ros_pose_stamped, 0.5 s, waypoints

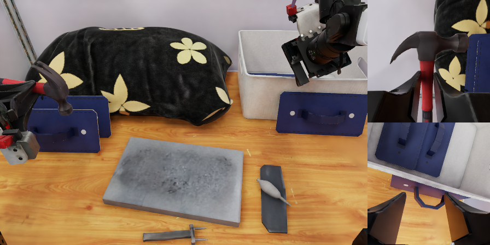R 437 -311 180, 73 -6 -68, 24 -91 33, 65. L 283 298 236, 75 -66 -1, -2 -1 -100, 22. Camera -155 -23 549, 75 4 -67, 3 -100 -2
right_pose: {position: {x: 0.4368, y: -0.3108, z: 0.1799}, orientation: {x: 0.900, y: 0.180, z: 0.382, w: 0.109}}
right_gripper: {position: 0.0651}
left_pose: {position: {x: 0.2827, y: 0.2978, z: 0.2355}, orientation: {x: -0.296, y: 0.645, z: -0.645, w: 0.284}}
left_gripper: {position: 0.0224}

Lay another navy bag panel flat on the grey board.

right_pose: {position: {x: 0.3789, y: -0.3607, z: 0.1615}, orientation: {x: 0.731, y: 0.455, z: 0.435, w: 0.264}}
right_gripper: {position: 0.0664}
left_pose: {position: {x: 0.2828, y: 0.2979, z: 0.2357}, orientation: {x: -0.295, y: 0.645, z: -0.645, w: 0.285}}
left_gripper: {position: 0.0000}
